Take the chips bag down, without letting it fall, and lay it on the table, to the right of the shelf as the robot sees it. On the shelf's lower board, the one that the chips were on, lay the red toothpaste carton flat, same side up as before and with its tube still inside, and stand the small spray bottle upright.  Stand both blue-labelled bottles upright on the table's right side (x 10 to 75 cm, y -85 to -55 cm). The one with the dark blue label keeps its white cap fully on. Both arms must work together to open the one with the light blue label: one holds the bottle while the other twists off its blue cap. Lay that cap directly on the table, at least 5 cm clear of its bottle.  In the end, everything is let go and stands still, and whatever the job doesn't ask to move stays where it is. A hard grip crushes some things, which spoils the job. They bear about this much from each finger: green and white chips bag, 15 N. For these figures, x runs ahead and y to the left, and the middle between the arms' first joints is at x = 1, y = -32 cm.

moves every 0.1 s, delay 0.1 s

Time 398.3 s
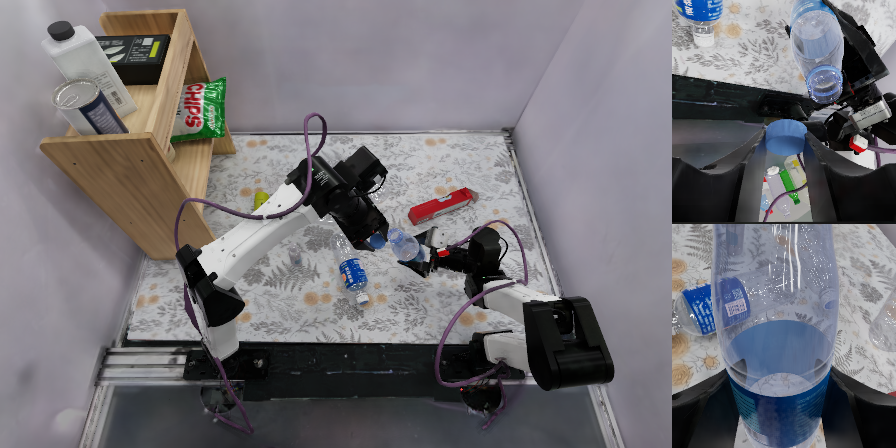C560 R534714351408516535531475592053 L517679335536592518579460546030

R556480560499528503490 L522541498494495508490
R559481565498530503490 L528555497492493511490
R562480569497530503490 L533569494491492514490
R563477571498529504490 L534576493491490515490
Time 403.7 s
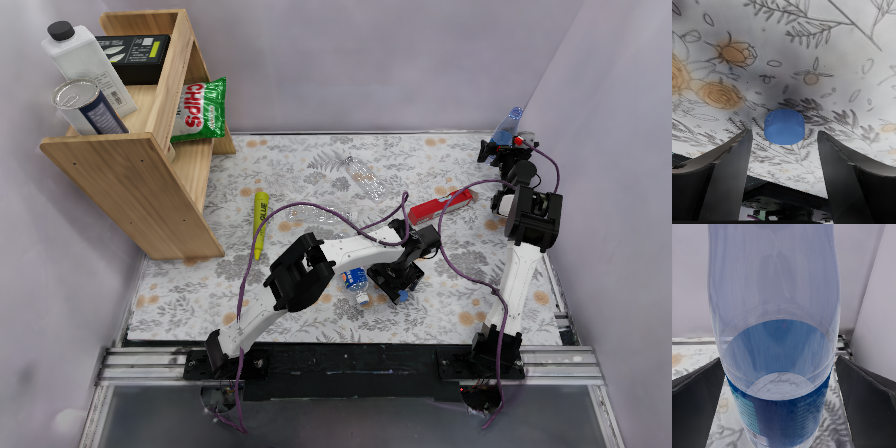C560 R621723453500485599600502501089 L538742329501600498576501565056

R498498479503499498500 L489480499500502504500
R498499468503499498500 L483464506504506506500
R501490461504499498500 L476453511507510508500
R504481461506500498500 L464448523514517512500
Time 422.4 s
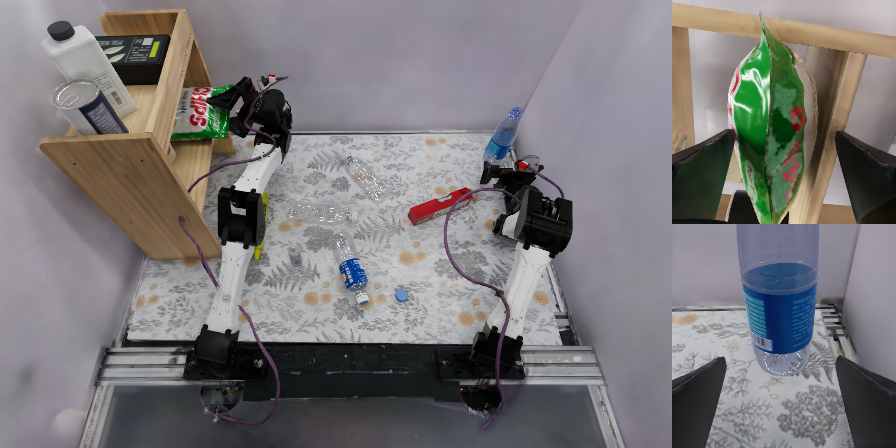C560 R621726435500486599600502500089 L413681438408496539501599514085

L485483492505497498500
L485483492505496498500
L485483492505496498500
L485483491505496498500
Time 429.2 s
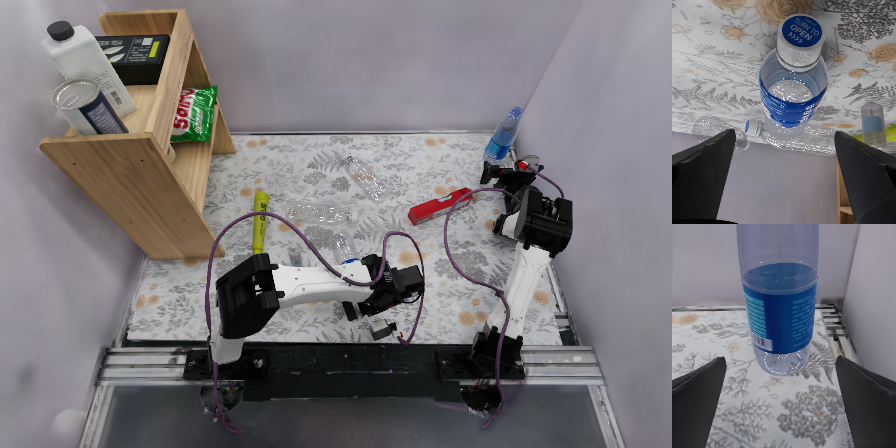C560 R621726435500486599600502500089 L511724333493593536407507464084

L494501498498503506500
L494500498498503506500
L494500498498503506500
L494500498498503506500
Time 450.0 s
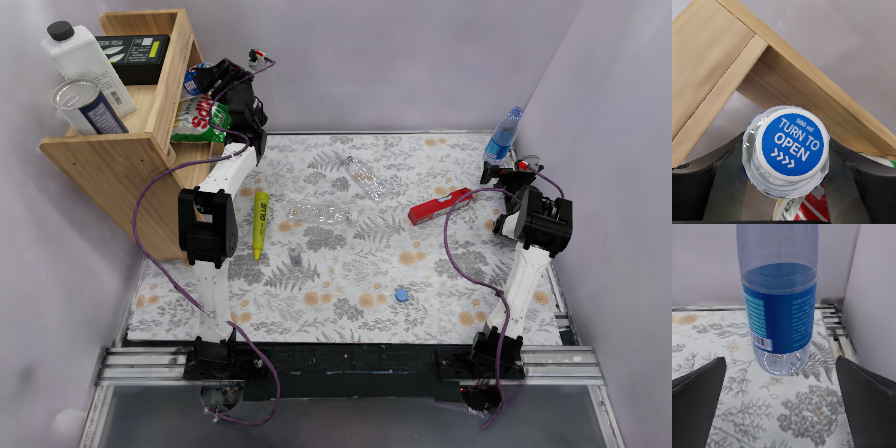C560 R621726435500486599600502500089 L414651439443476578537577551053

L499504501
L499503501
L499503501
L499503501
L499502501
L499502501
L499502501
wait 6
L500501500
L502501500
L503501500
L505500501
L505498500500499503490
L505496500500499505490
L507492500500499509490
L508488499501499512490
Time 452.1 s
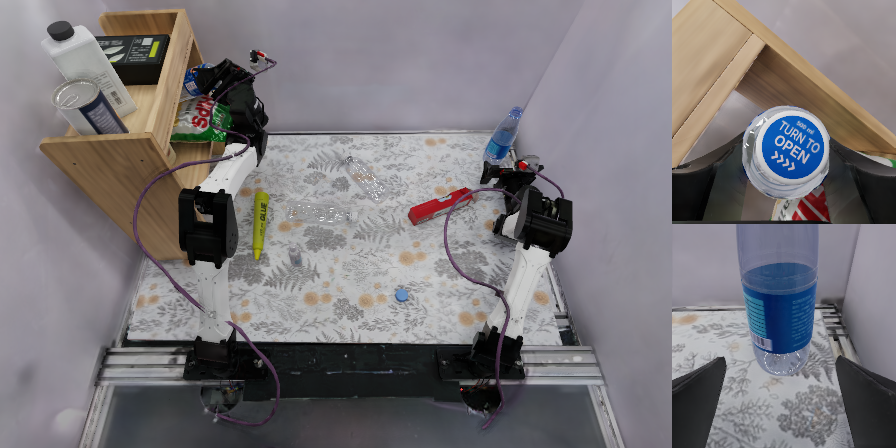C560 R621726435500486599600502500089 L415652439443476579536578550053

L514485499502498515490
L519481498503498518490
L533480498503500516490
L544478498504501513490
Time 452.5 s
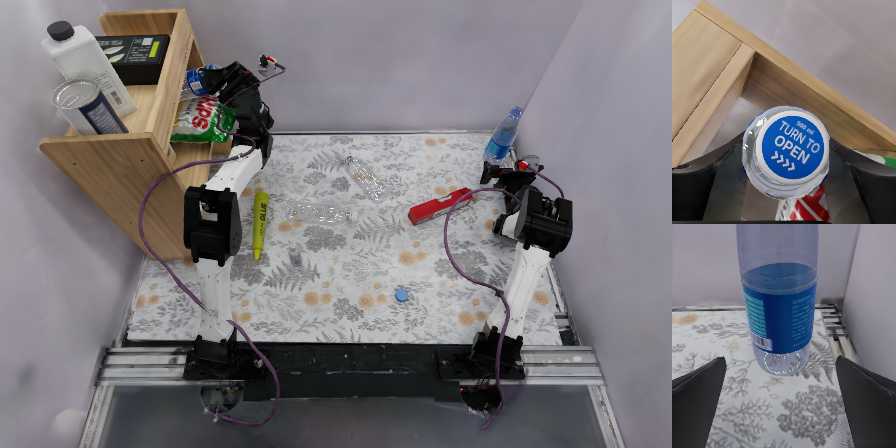C560 R621726435500486599600502500089 L419653440445473579527584548053

L557477499505504508490
L567477501506506504490
L572484497504509499490
L572491493501511495490
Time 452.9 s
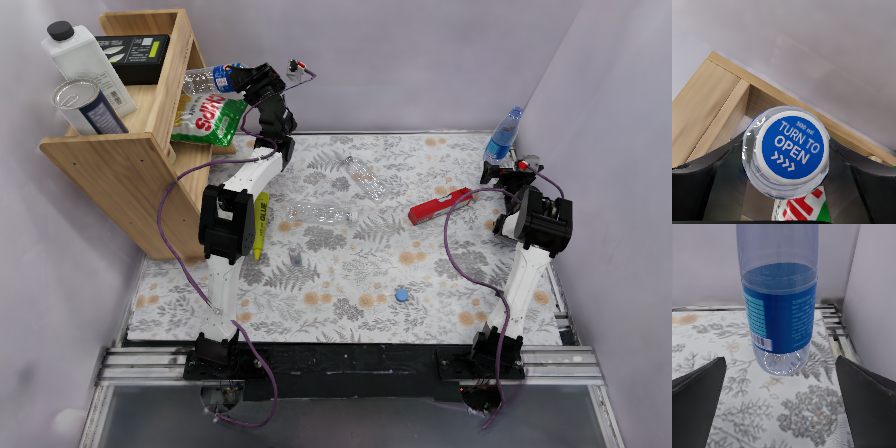C560 R621726435500486599600502500089 L437653441452470582523586545053

L568497483496514492490
L565498475494515488490
L563501465491518485490
L562496455489519482490
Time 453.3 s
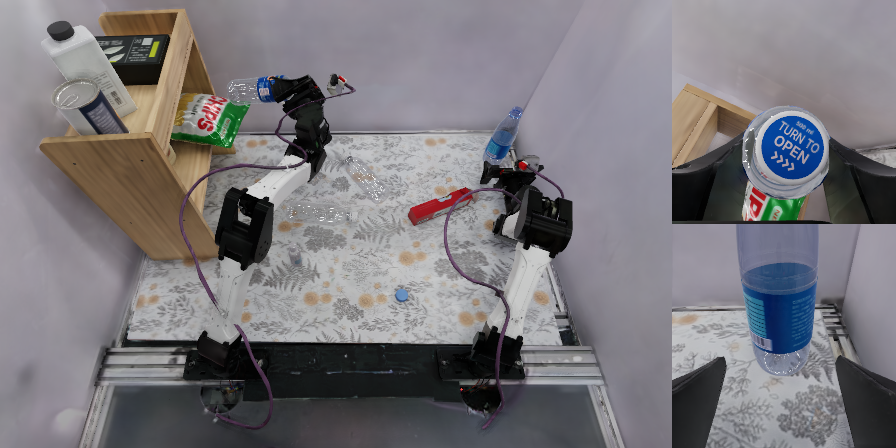C560 R621726435500486599600502500089 L463663439464482591533589531053

L562490448489521481490
L562487447490522480490
L565491447489524481490
L568499449488525482490
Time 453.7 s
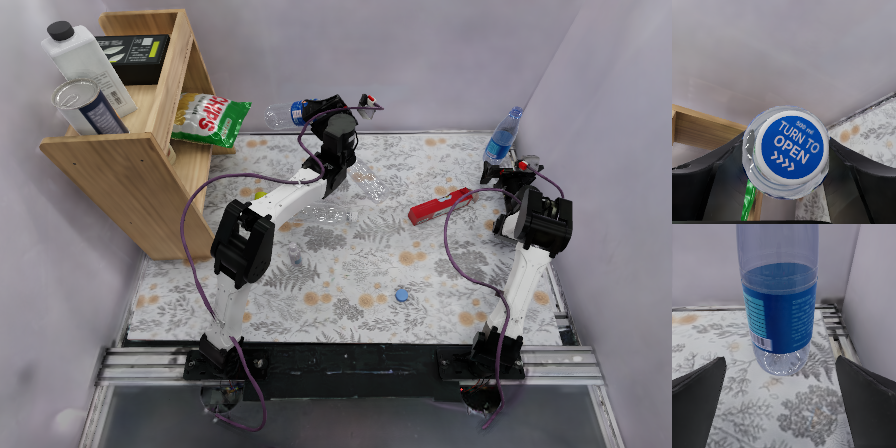C560 R621726435500486599600502500089 L484669424481502598550587507053

L571504450487527484490
L573506450487529484490
L573503449487529483490
L572498447487530480490
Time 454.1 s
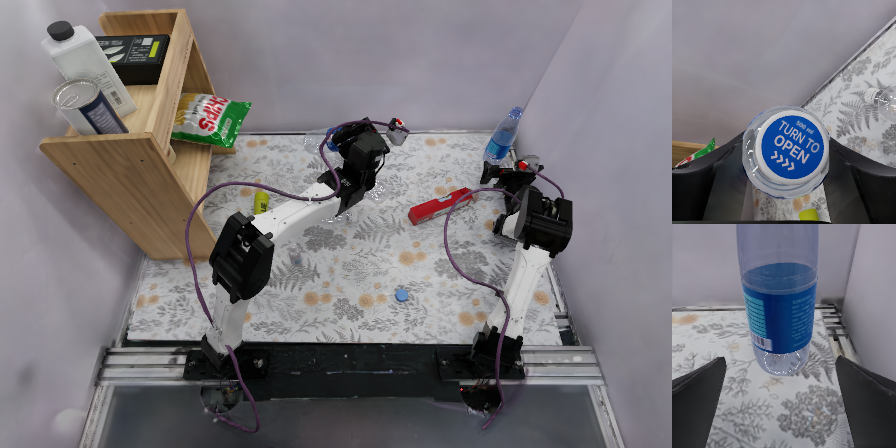C560 R621726435500486599600502500089 L507678409507521598558579479053

L573492445487529478490
L573489443487529475490
L574487441486530474490
L575486439484531473490
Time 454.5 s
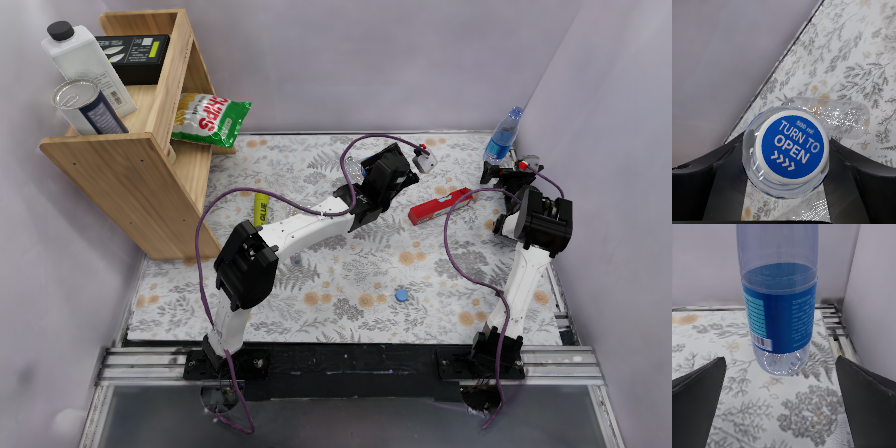C560 R621726435500486599600502500089 L529687393535536587559564450053

L575488437480533475490
L575491435477534477490
L575493437473537481490
L578495439470539484490
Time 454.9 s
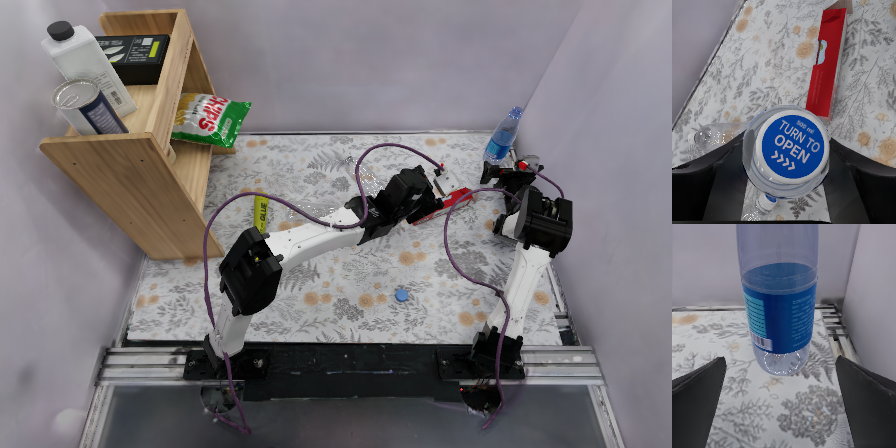C560 R621726435500486599600502500089 L548693375563545564550539423053

L574498447470539487490
L568501450471539490490
L557503459477534491490
L551503466482530490490
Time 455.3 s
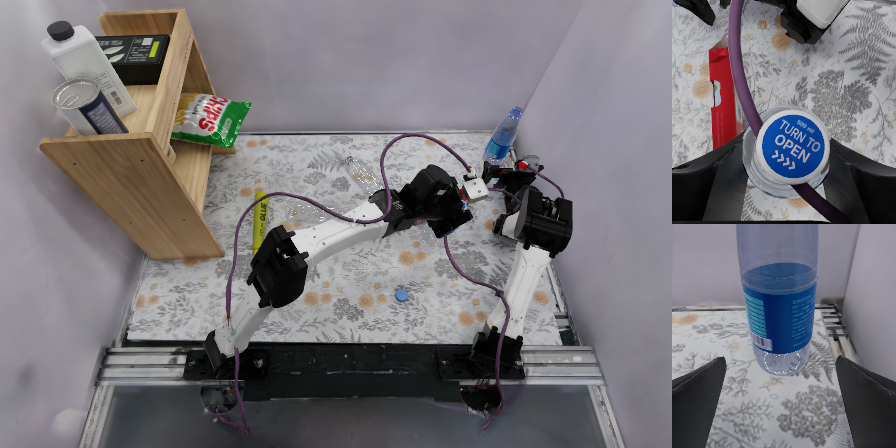C560 R621726435500486599600502500089 L570699363581552526525508404053

L536505476489522490490
L528503484494516489490
L517498490498511490490
L515491495502509489490
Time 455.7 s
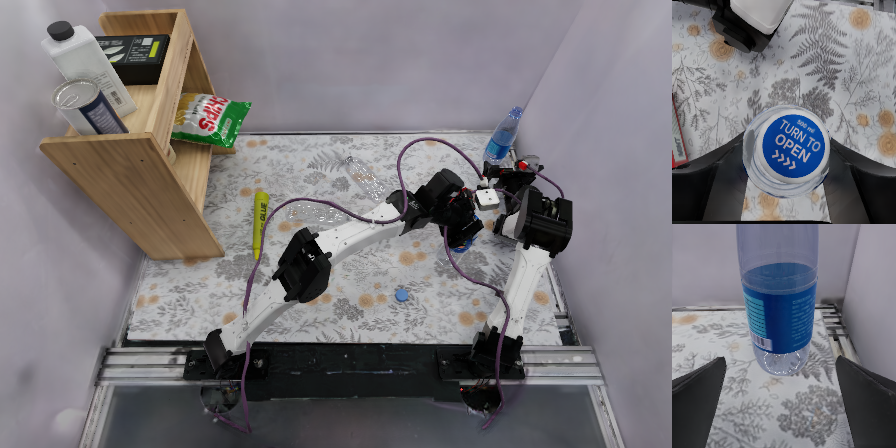C560 R621726435500486599600502500089 L580709357584553504510492401053

L512491497503507490490
L510494498503506492490
L507495498502505494490
L504497498502505496490
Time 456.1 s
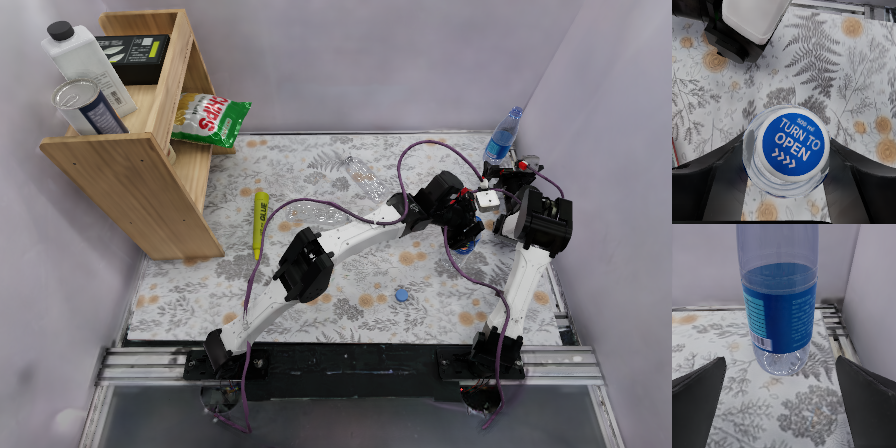C560 R621726435500486599600502500089 L582710357587549502507491401053

L503497498502505496490
L503497498502505497490
L503497498502504497490
L502497497502504497490
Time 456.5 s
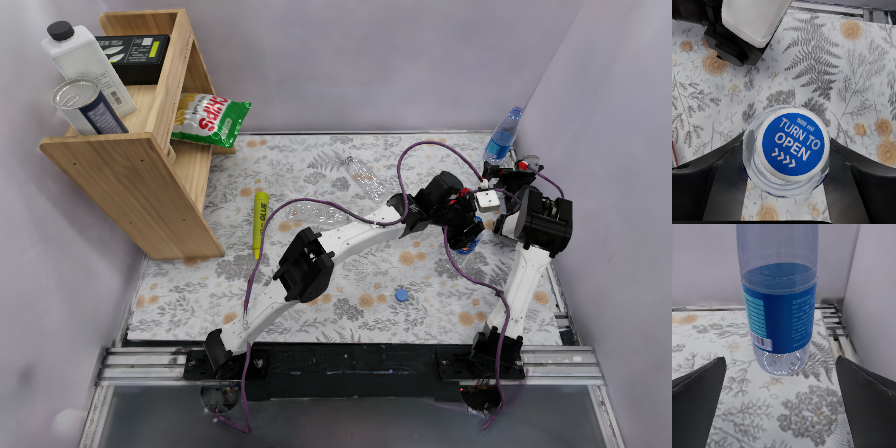C560 R621726435500486599600502500089 L582710357588548501506492401053

L502497498502504497490
L502497498502504498490
L500497498501504499490
L500497497501504499490
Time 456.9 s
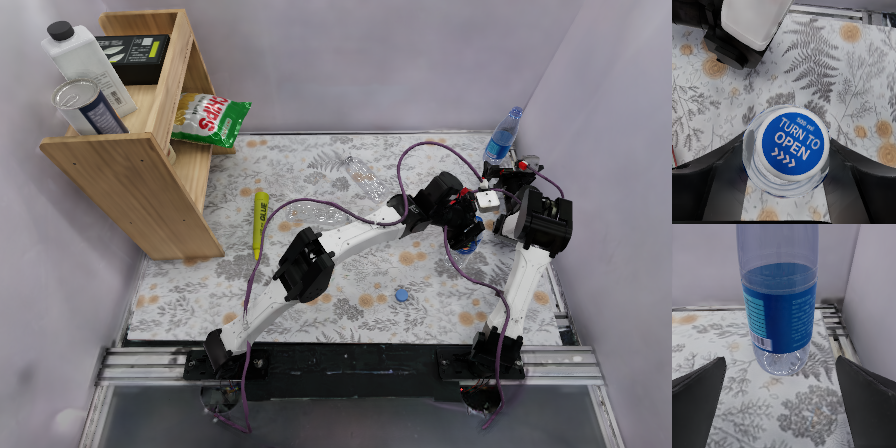C560 R621726435500486599600502500089 L583710357588547501506492400053

L500497498501503499490
L501497497501503499490
L501497498
L501498499
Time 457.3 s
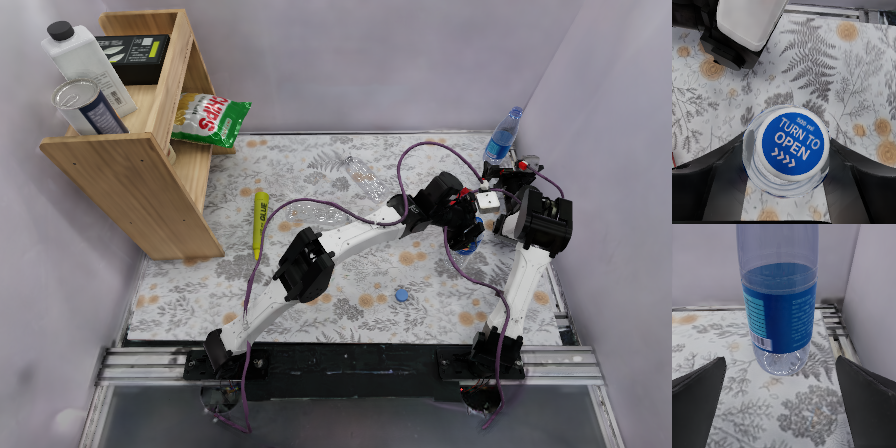C560 R621726435500486599600502500089 L583710356588547499503492400053

L500497500
L501497500
L501498501
L501498500
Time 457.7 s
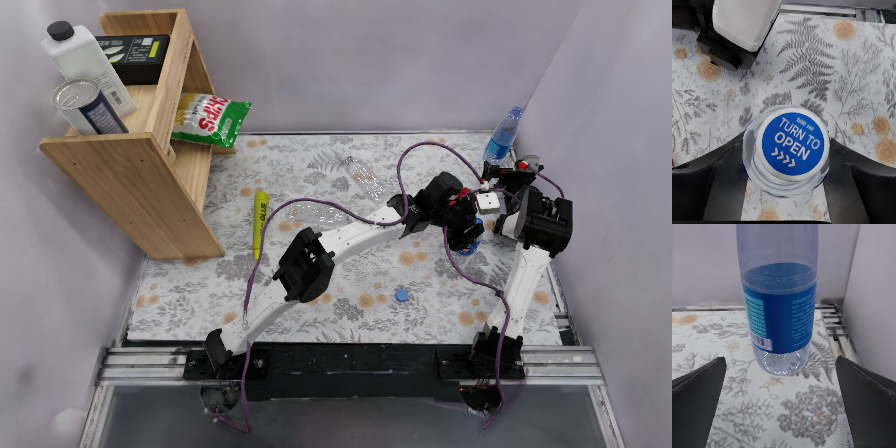C560 R621726435500486599600502500089 L583710356588547498502492400053

L501497501500499499538
L501498501500499499538
L500498501500499499535
L501497501
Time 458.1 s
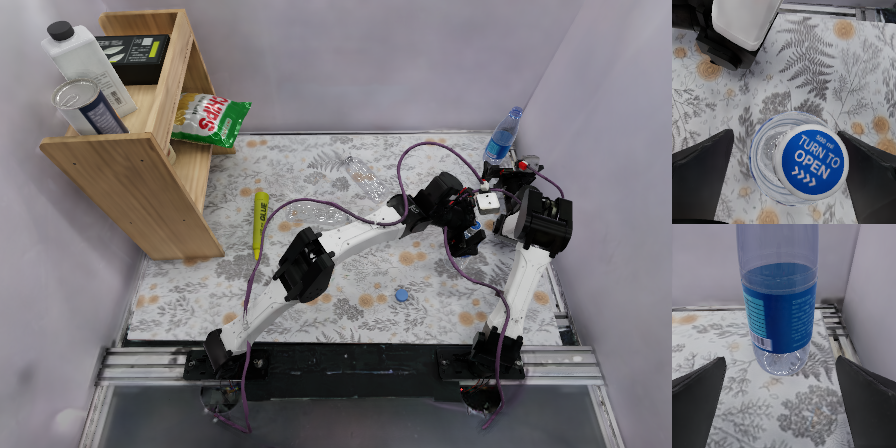C560 R621726435500486599600502500089 L583710356588547498502492400088

L501497501
L501495502
L501495502
L500493502
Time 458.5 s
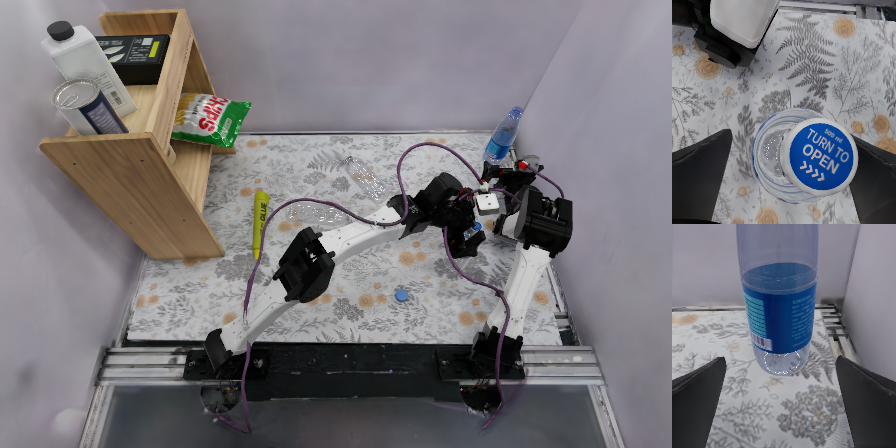C560 R621726435500486599600502500089 L582711355588548498502492400090

L499490501501500498500
L491487503502500498500
L483483502503500499500
L467476505505498501500
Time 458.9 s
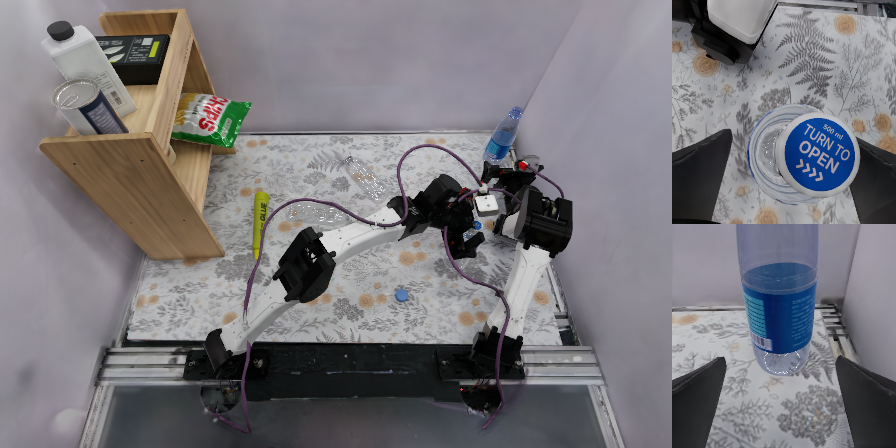C560 R621726435500486599600502500089 L582714355587549497502491400090

L455459511508496501500
L439446522515490505500
L429444530521486510500
L419453535527479519500
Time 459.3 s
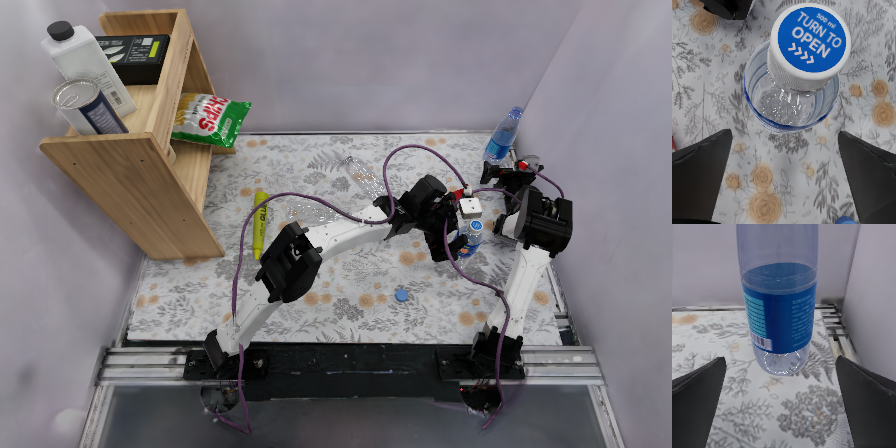C560 R621726435500486599600502500089 L568711355583555502507493400090

L414467536530475527500
L411478540532472532500
L408484543533471534500
L407485546533471534500
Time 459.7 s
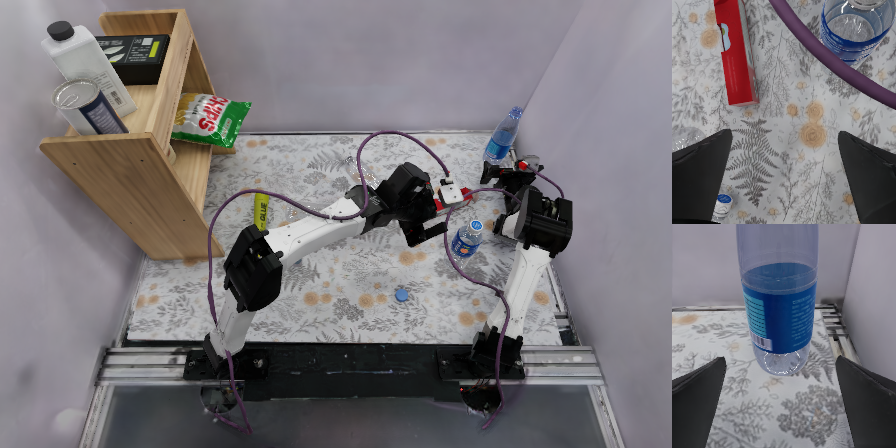C560 R621726435500486599600502500089 L547699364568565534526521406090

L406480549533471533500
L406474553533472531500
L404470558533471530500
L402468559533470531500
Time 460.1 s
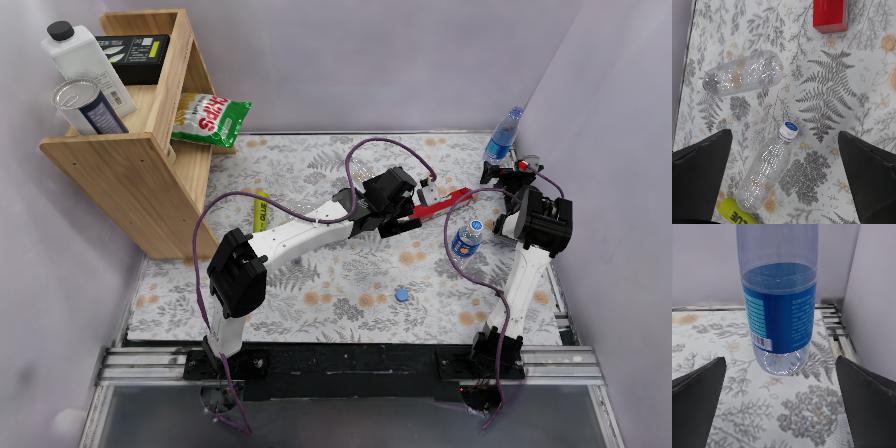C560 R621726435500486599600502500089 L525698375537567564535554423090

L404464559534469531500
L409462556533468532500
L411459552533467533500
L413459550530465533500
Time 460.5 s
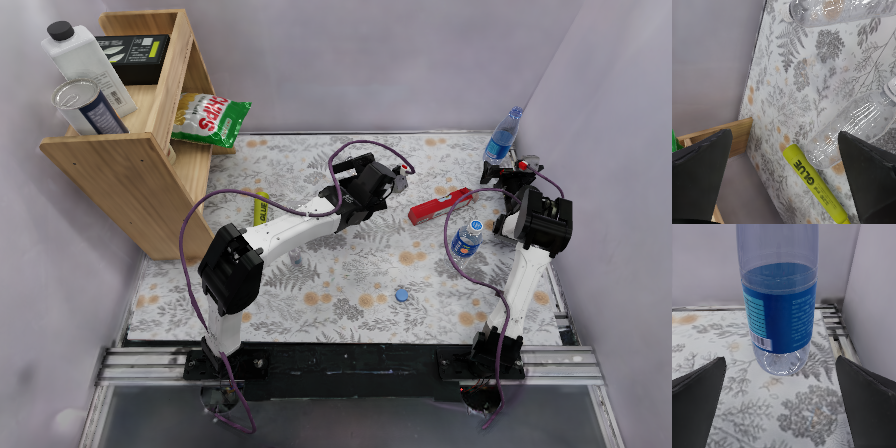C560 R621726435500486599600502500089 L500694391500552585531581451090

L413468548527464533500
L413477546521462532500
L412481543517462531500
L413478540514462527500
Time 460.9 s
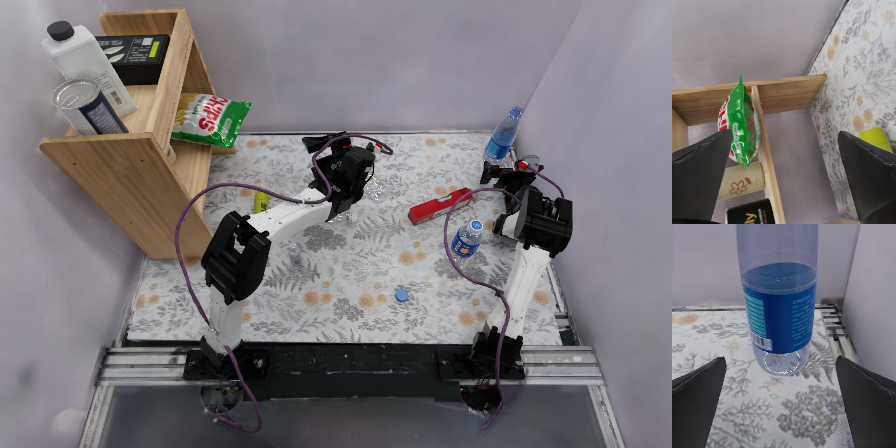C560 R621726435500486599600502500089 L477687407463525590516597480090

L414474537513462524500
L422471533511465520500
L428470530511467516500
L442474523508473512500
